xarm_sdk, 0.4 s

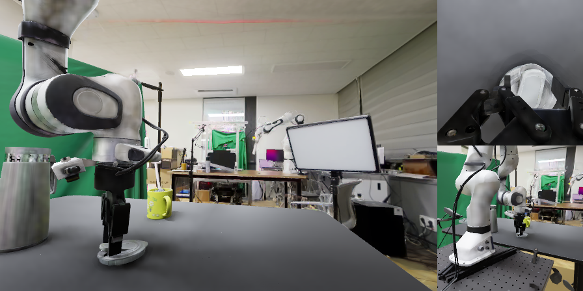R 372 -46 30, 0 0 -100, 56 83 0, 57. Camera 54 -360 206, 96 27 8, 27 -96 1
arm.set_servo_cartesian([371.9, -46.0, 30.3, 179.9, 0.0, 146.1])
arm.set_gripper_position(555)

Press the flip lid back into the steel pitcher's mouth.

arm.set_servo_cartesian([372.6, -44.3, 30.2, 179.9, 0.0, 146.2])
arm.set_gripper_position(173)
